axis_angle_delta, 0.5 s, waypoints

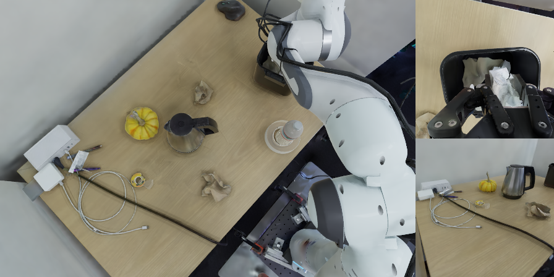R 502 -452 214, 1 -16 -99, -99 -17 1, 40. Camera 397 114 1069, 14 -16 -98, -75 -67 0

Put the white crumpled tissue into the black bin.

position: 0.8 -0.5 -5.8; rotation: -0.80 -0.60 0.08 1.2; gripper: 0.1
